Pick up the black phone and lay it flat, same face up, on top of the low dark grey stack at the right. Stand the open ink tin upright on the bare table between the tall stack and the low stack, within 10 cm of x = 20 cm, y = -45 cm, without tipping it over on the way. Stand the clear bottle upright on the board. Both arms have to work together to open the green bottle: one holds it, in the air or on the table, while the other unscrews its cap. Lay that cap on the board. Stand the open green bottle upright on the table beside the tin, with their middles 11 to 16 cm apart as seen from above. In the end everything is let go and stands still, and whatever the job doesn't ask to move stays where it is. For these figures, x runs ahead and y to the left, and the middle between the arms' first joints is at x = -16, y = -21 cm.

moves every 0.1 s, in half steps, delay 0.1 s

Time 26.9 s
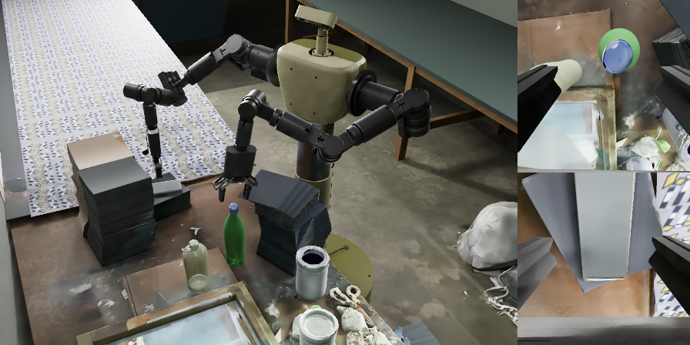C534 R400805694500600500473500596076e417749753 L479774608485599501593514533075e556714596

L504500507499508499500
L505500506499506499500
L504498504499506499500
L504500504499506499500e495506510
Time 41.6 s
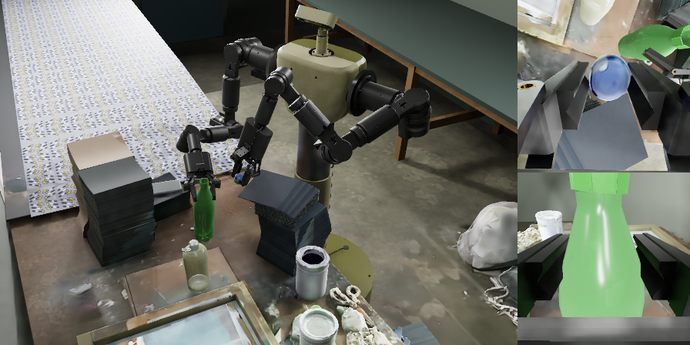C534 R453776615520520404402496479051e478785747 L485747601469595503434476571032e561713589

R434544603495514488490e560510527
R441546611495514491490e558508528
R449546614496514493490e553504528
R455542611497514497490e548502526
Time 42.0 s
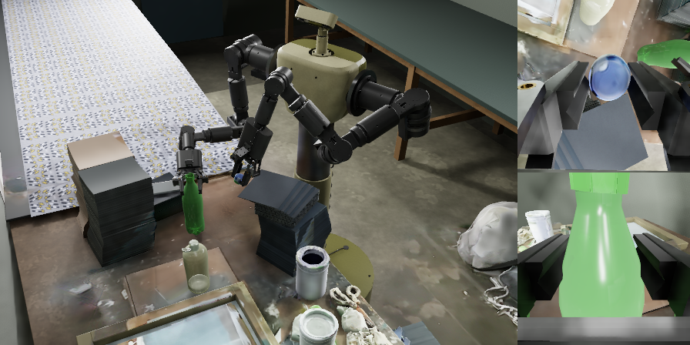C534 R439786637512516402401502489051e490787753 L485747601469595503434476571032e561713589

R470538603499514501490e544500525
R479532595499512501490e540500523
R484524577499510501490e526500517
R490518558501506501490e521498514
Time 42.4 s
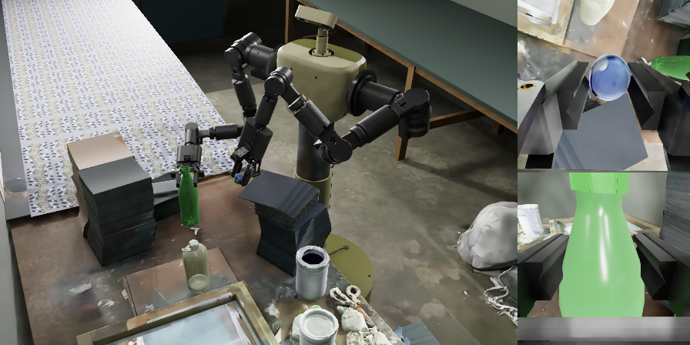C534 R433793658502514401400501498051e498787757 L485747601469595503434476571032e561713589

R496508534e511500506
R498502513e506500503
hold
hold
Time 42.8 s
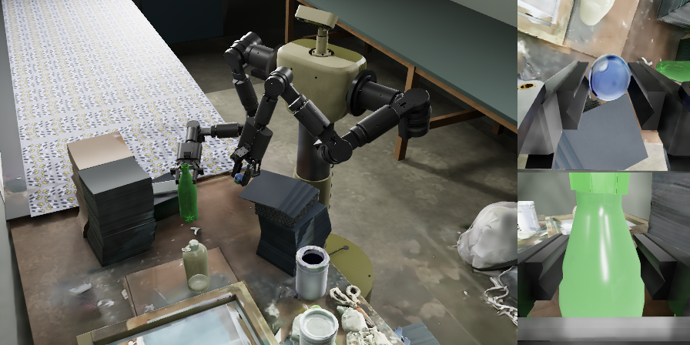C534 R431795664500515401400501500051e500787759 L485747601469595503434476571032e561713589

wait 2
R501502501
R500504500
R500504500
R500504500e503500519
R500506500e503502521
R501506501
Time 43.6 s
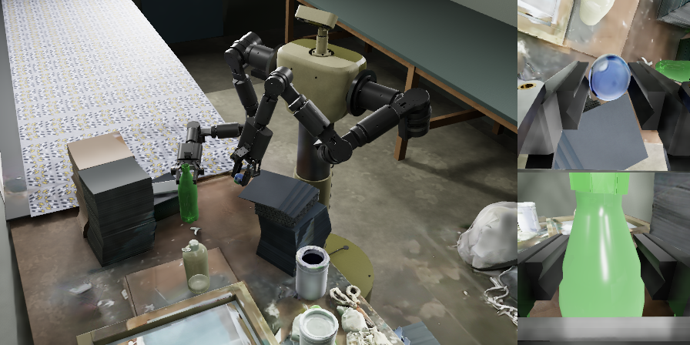C534 R432795664500514401400500500051e500787760 L485747601469595503434476571032e561713589

R501506501
R500506500
R500504500
R500504500e504500516
